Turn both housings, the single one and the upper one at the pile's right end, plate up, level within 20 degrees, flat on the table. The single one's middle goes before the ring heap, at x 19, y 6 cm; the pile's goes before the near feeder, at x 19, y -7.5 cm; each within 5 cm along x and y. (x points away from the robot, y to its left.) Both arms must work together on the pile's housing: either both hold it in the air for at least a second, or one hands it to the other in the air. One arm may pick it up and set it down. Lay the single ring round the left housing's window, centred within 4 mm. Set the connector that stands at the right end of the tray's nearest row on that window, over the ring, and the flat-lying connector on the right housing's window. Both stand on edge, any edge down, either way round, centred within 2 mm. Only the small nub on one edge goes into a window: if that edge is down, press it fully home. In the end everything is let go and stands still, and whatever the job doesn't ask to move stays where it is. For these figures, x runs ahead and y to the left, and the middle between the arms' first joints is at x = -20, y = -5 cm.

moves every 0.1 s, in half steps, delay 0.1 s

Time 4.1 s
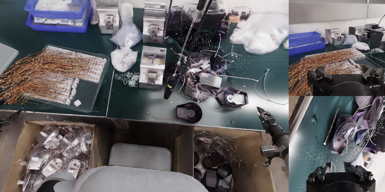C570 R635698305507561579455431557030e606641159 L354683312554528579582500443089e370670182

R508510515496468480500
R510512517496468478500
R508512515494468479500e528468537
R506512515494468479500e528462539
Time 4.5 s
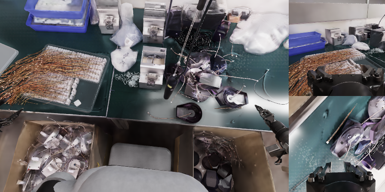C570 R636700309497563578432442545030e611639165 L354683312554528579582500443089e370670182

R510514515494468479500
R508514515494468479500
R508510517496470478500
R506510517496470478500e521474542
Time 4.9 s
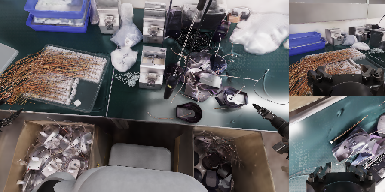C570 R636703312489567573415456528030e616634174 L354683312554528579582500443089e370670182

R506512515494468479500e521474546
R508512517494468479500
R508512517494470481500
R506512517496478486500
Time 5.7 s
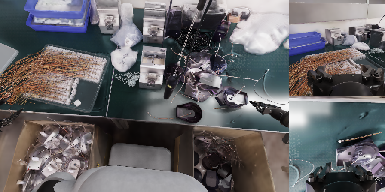C570 R637708318482575564403478498030e621630187 L354683312554528579582500443089e370670182

R499508506
R499510508
R497512510500498500500
R499508508
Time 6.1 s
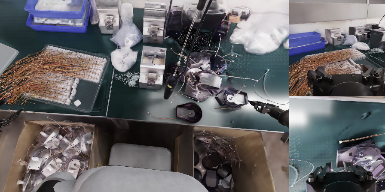C570 R637709320481575564402479497030e622630189 L354683312554528579582500443089e370670182

R500504502
hold
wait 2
R498504502498502496500
R496506504495506494500
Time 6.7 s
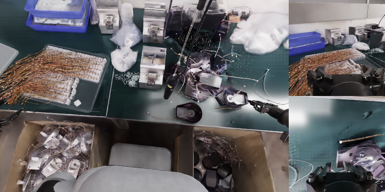C570 R637710320482575563402479497030e622630190 L354683312554528579582500443089e370670182

R489512511496508496500
R488514515498506496500
R489512511498502496500
R493510509
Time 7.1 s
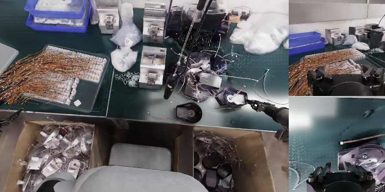C570 R636713322488577562401483502030e623630191 L354683312554528579582500443089e370670182

R495510509
R495510511
R499510508
R499508506
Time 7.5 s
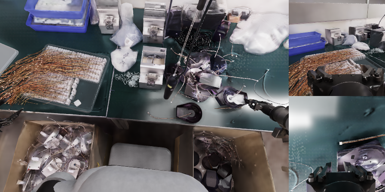C570 R635715324488578562401483502030e623630193 L354683312554528579582500443089e370670182

R499508506
R499508508
R499506506
hold
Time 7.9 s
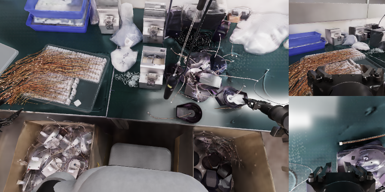C570 R635716325488578562401483502030e623630195 L354683312554528579582500443089e370670182

hold
hold
R500500500500502500469
R500500500500502500469
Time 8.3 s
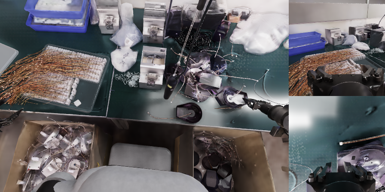C570 R635717325488578562401483502025e623630195 L354683312554528579582500443089e370670182

R498500500498500500480
hold
hold
hold
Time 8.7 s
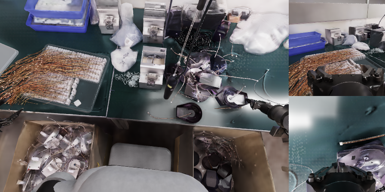C570 R635717325489578561401483503004e623630195 L354683312554528579582500443089e370670182

R500492500 L504500500
R500486498 L510500499498502498500
R503460494 L520500498498502496500
R510440485 L528502495495504494500e496470482
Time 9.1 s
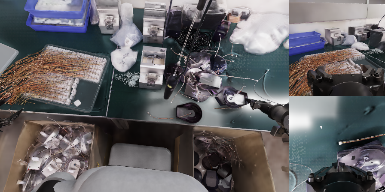C570 R635715324488579561401483503004e623631194 L355683312555528579582499443089e370670182

R496434478505502506496 L540504494495504492500e494464479
R475442471508502513496 L545510491491506493500
R451464471508502519496 L549508490491506493500
R437482477506502521496 L544504493493506493500
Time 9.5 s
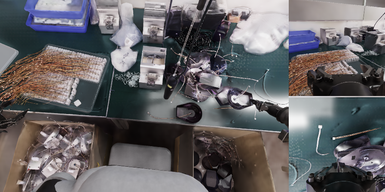C570 R632704319484576563403477503004e621631186 L363683310559528576580493441089e370665179

R433492479506500521496 L540502494495506492500e497478488
R435492479506500521496 L538502494495506494500e497472488
R433494477507502523496 L539508492493506495500
R431494479507502523496 L542504493493504493500
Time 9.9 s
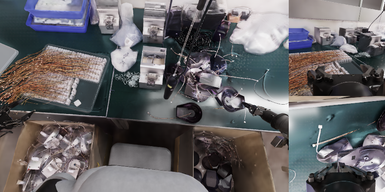C570 R618702315473569567408461503004e618631179 L370684309563528573577487438089e370662177

R431496477506502521496 L542504493493504493500
R429494478508502521496 L542504493495506492500e499480492
R429496478507502523496 L540504494495506492500e497478492
R429494478507502523496e485490473 L539506492493506495500
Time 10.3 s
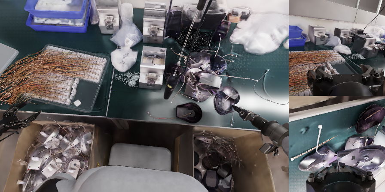C570 R604701311463561571416446502004e615631172 L378684308566527570575481436089e370660175

R429494478507502523496 L540502494493504495500
R429498476507500523496 L540502494493504493500
R429496476507500523496 L541504491495506492500
R431496475507502523496 L540504494495506492500
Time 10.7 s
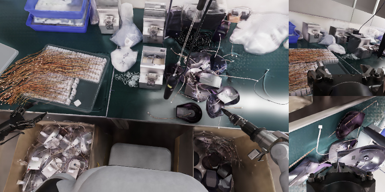C570 R590700307455549574426433499004e612630167 L386684307570527566571475435089e370659174

R431496477507502523496 L540504494493504493500e497482494
R429496476505502524496e483514476 L540502494493504493500e497480494
R429494476507502523496e483518476 L541504491493506495500
R429492480509502525496 L540504494495506494500
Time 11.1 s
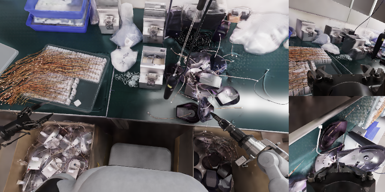C570 R576699302448538577438422497004e610630163 L393685306573526563568468434089e370657174

R428494482503500524496 L542504493495506492500
R428494486496500523496 L544504493493504493500
R432492487496500523496 L542502493493504493500
R431494492492498521496 L541502491495506492500
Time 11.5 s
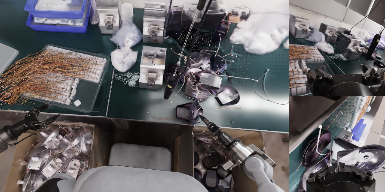C570 R563698299444529578450413497004e608631162 L400685305576525560565464433089e370656173

R425496498484494520496 L539504492495506492500e494486501
R428494500484494518496 L538502494495504492500e494482501
R429492498484494518496 L539504492493504493500
R425494498482492520496 L543506491493506493500
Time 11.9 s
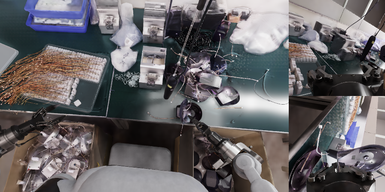C570 R548697298438527574465406505004e612631167 L409685303579522557560457433089e369654174

R430494500482492518496 L541504491493506495500
R430494500482492518496 L540504494495506492500
R426492500482492518496 L542502493495506492500
R430494500482494518496 L540504494495504492500e491484505
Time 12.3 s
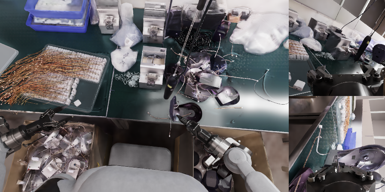C570 R533696298431528566478404517004e617632175 L417686302582521553556451432089e369654174

R432494500482494518496 L540500494495504492500e491482505
R428496500482494518496 L541506489493506493500
R432494500484494518496 L539504492493506495500
R431494498482492518496 L539504492493504495500
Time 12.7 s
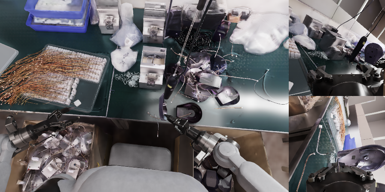C570 R519695299425527560490405530004e622632189 L424687301585518550551446433089e367652175

R430496502480492518496 L541502491495504492500
R434496501482492516496 L541502491495506492500e487488513
R434494499484494516496 L540502494495506492500e486486516
R430494502482494518496 L541504491493506493500
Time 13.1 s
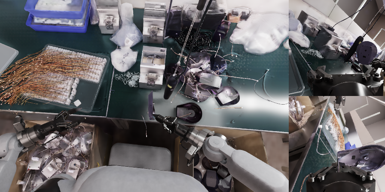C570 R505694299419524553501410543004e625631207 L432687300587516547546442433089e366651177

R431496498482494518496 L539504492493504493500
R436498499482494518496 L541502491495506492500
R432498502480494518496 L541502491495506492500
R434498501482494516496 L540502494495504492500
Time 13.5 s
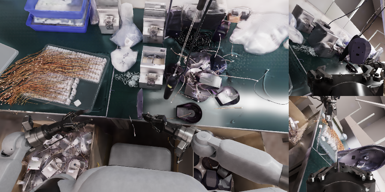C570 R491693299414520546511417555004e624632228 L439688298589514543541437434089e364650180

R434496501484494518496 L538500494495504492500
R432496504482494518496e465506604 L536500494495504494500e486492520
R436496503482492516496e461502599 L534502494495504494500e486490520
R444498500485494514496 L527504493495504494500
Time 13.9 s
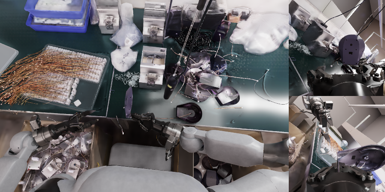C570 R476692299409514540519428567004e619634247 L446688297591511541537433436089e362650182

R454498503489496513496 L519502494
R462498500489496511496 L514500496500502498500
R470498505491498509496e471496547 L512498499
R476496503495498507496e471490546 L510500499500502498500
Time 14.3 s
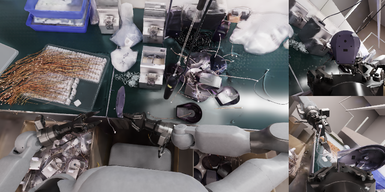C570 R467692299407509536523436574004e612636259 L450689296592510539534431436089e361650184

R482500500496498504496 L508498499
R486498504496498504496 L506500499
R486498502496498504496 L506500499498500498500
R488498501496500502496e481490524 L506498499
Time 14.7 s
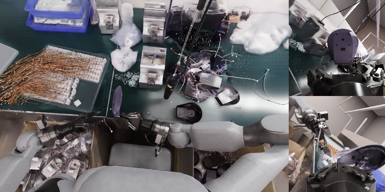C570 R464692299407507535524439576004e609635265 L451689296592509538534431436089e361650185

R488498501496500502496e479486528 L506498497
R486498500496498504496 L506500499
R490498501 L504500500
R496500502
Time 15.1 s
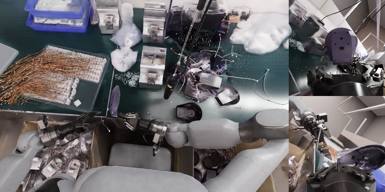C570 R461692299406506534525442577004e605634270 L452689296592509538533430437089e361650185

R498496502e495494507
Re495492507
hold
hold
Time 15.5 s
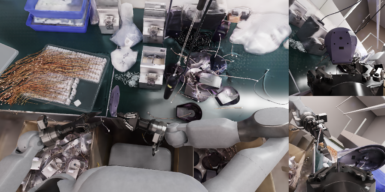C570 R461692299406506534525442578004e604634271 L452689296592509538533430437089e361650185

hold
L508500503
L517500508
L530502513
L534502514498502500500
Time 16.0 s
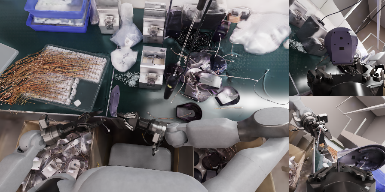C570 R461691300406506534525442578004e604634271 L454689298592509539534430437089e360651187

L531500511
L517500504
L514502502
L515502506
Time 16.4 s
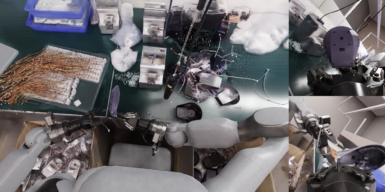C570 R461691300406506534525442578004e604634271 L459689300592509538533430437089e358652192

L517500506
L515500504
L515502504
L510500503
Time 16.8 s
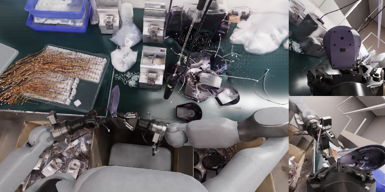C570 R461691300406506534525442578004e604634271 L462689301592509538533430437089e357652194

L508500501
L510500503
L506500501500498500460
L502500500500500500460
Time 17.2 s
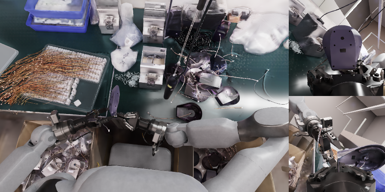C570 R461691300406506534525442578004e604634271 L464690302592510538533429437089e356652196

L500502500500500500460
L500502500500500500460
L500502500500500500460
L500502500500500500460
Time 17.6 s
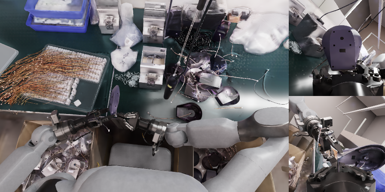C570 R461691300406506534525442578004e604634271 L464689302592509538533430437071e356652196

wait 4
R500500500500500500526
R500500500500500500526
R500500500500500500521
R500500500500500500506
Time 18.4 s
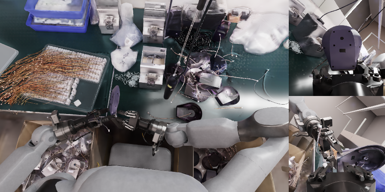C570 R461692300406506534525442578026e604634271 L464690302592509538533430437071e356653196

hold
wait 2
R510500497 L496498498500502502490
R519500494 L492500497
R541502487500498498500 L496504498503506512490
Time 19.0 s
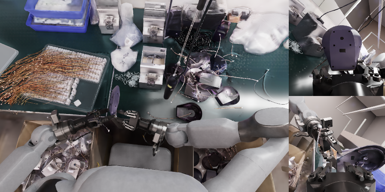C570 R462691299406505534525442578029e605633269 L464690301592510538533430437071e356652197

R554500482502498496500 L500512502506512519490
R567504485505496487500 L515510508511518525490
R568506480506490479500 L524514513513520527490
R569506488509486473500 L528514515513522529490
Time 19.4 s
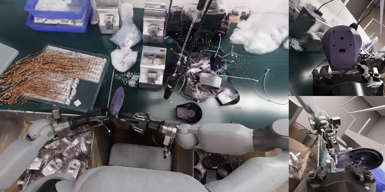C570 R473692295405511530518439577029e613627258 L465692302593522529536438431071e353648204

R569506488511484471500 L528518513511522531490
R571508490513486468500 L528518513511522531490
R569508490511486469500 L528516513511522529490
R569506490511484471500 L528518513511522529490
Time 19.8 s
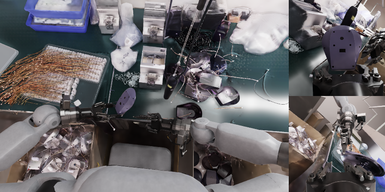C570 R487695292407531520494433574029e620617241 L471696305590540518537452420071e350638224

R570506492513484470500e521502413 L528518513513522531490
R572508494513486468500e519514415 L527518511511522531490
R570504494513486470500 L529516511511524529490
R566506493511484471500 L528516513513524529490
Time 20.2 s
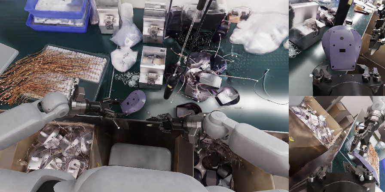C570 R502697289414550512469431566029e623617224 L476700307581558508532467411071e353621246

R566508495511484469500 L527518511513522529490
R557508506513484468500 L529516509511522531490
R548506515511484469500 L529516509511522531490
R543508521510482467500 L530514513511522529490
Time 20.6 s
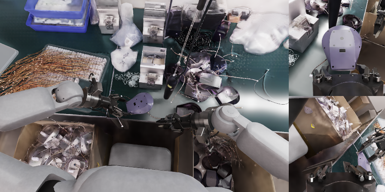C570 R514699288427568506446437555029e624616218 L482704309567574502523481404071e364606265

R537508528512480466500e485454546 L529516511511522529490
R537508528510480467500e483456548 L530516513513522529490e598428570
R535508526511482469500 L531516511511522529490e610426562
R537510526510482467500 L522524514511520527490
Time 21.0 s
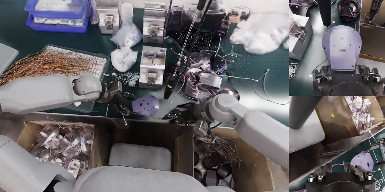C570 R522701292445583503425449542029e620606227 L488708311550587499510493401071e380594280

R535510526510482467500 L520528514510516521490
R536508530510482467500 L513542507506510513490e572480536
R537508528510482467500 L510552501501506506490e560492534
R537508528510480467500 L498552500
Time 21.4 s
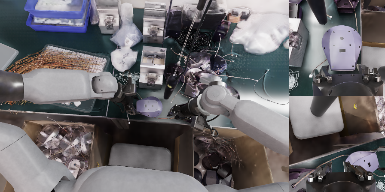C570 R530703297466594503410467527029e614596237 L492714313539592500500499400071e396587288

R535508526510480467500 L496546500
R533510526510482467500 L498528500
R531510523509484471500 L498516498e517496506
R520506514504490481500e483492524 L500508500e518488502
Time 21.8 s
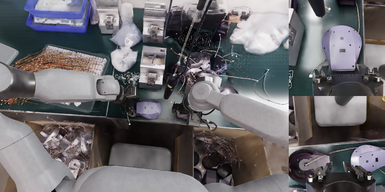C570 R537705303489599508401488512029e607588245 L491722313538593499500499400071e401589292

R513512511503494490500e490502519 L498504502
R509516511503496492500 L498504502
R509516507503496492500 L498504500
R509514505501496492500 L498504500
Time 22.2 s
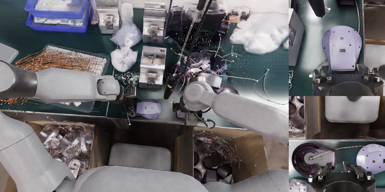C570 R540707305498599510400497506029e604587250 L491722313538593499500499400071e403587292

R506510501499498494500 L498504502
R504510504 L498504502502500500518
R505512506 L498504500502500500518e512492501
R502514504 L498504500500500500515e514492500
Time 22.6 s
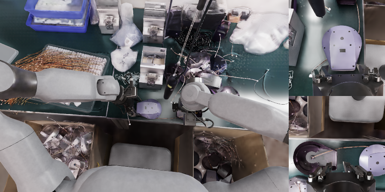C570 R541709306501599510400500504029e602587252 L491722313538592499500499400077e403587292

R502512502 L498502498498500502505
R502508500
R502504500
hold
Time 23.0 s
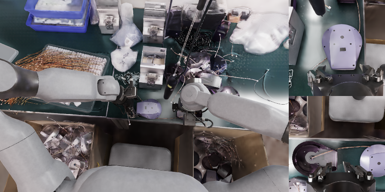C570 R541710306501599510400500504029e602587253 L491722313537593499500499400087e404586292

hold
hold
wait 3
R500508502
R500514504
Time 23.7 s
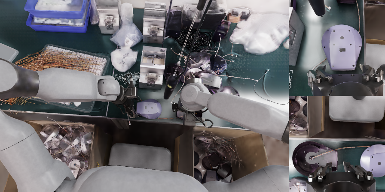C570 R541711306501599510400500505029e602588253 L491722313537593499500499400087e405586292

R502524504502500498500
R500526504
R500526498
R500514500
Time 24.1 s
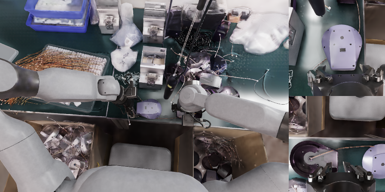C570 R541715307502599512400501505029e602589256 L491722313537593499500499400087e405586292

R500510500
R500512502
R500514502
R500512502
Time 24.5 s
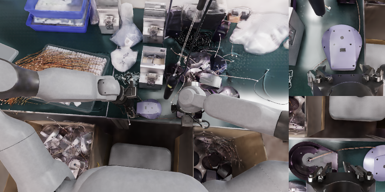C570 R541718307502599511400501505029e601590258 L491722313537593499500499400087e405586292

R500510502
R500508500
R500508500
R500506502
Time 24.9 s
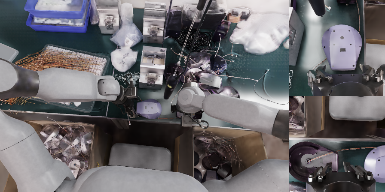C570 R541720308502599511400501505029e601591259 L491722313537593499500499400087e405586292

hold
hold
hold
hold
R500500500500502500471
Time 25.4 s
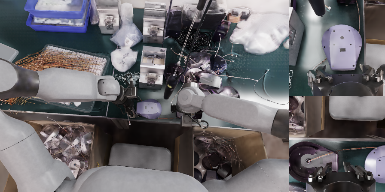C570 R541721308502599511400501505029e601592259 L491722313537593499500499400087e405586292

R500500500500502500471
R500500498500500500481
hold
hold
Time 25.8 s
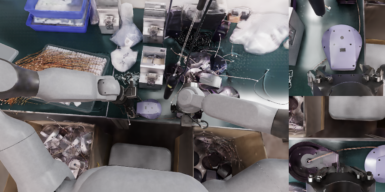C570 R541721308502599511400501505004e601591259 L491722313537593499500499400087e404586292

hold
R500492500 L496488500
R500486498 L490474501
R495462492 L484458500497496494500
R491442489 L481450496493492491500
R474434487503496508496 L485458494484486486500
